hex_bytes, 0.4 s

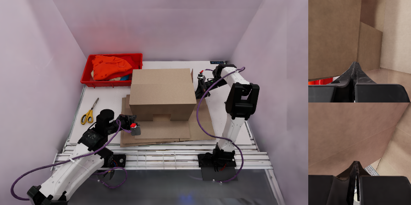R 224 721 460, -83 55 -9, 55 84 2, 0. L -121 692 320, 76 43 50, 10 68 -73, 0. Camera 855, -2 86 51, 100 2 0

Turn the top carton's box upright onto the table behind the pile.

80280380D80280F7F9FFF6837D66C970282747BFFF
